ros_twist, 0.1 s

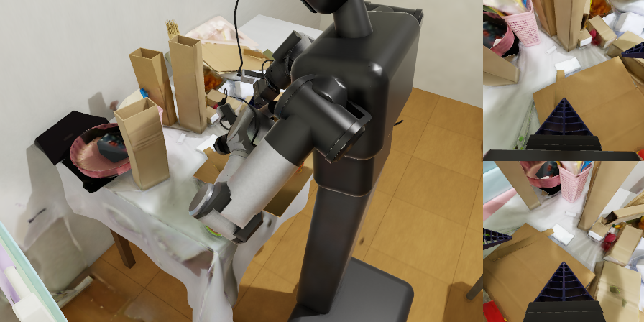R 348 -118 132, 54 38 -75, 57 -82 -1, 0. L 325 38 110, 61 -33 -72, -48 -88 0, 0. Camera -185 788 928, 37 -61 -70, -86 -52 0

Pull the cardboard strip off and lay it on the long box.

right_twist: {linear: {x: 0.018, y: -0.035, z: 0.018}, angular: {x: 0.00, y: 0.00, z: 0.00}}
right_gripper: {position: 0.036}
left_twist: {linear: {x: 0.005, y: 0.009, z: -0.041}, angular: {x: 0.00, y: 0.00, z: 0.00}}
left_gripper: {position: 0.040}
